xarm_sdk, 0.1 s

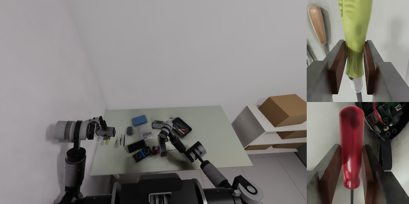R 372 -65 72, 1 0 -100, 100 9 1, 16. L 499 391 99, 1 9 -100, 9 99 9, 15. Camera -40 27 1152, 67 -4 -74, -5 -100 0
right.set_servo_cartesian([372.0, -65.0, 71.6, 179.6, 0.3, 95.4])
right.set_gripper_position(185)
left.set_servo_cartesian([498.5, 391.1, 99.1, 174.7, 0.3, 175.0])
left.set_gripper_position(173)

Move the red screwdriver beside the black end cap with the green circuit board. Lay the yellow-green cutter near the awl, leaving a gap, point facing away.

right.set_servo_cartesian([330.8, -29.0, 54.2, 179.7, 0.3, 105.8])
right.set_gripper_position(0)
left.set_servo_cartesian([496.4, 403.1, 52.6, 174.1, -0.2, 179.5])
left.set_gripper_position(0)
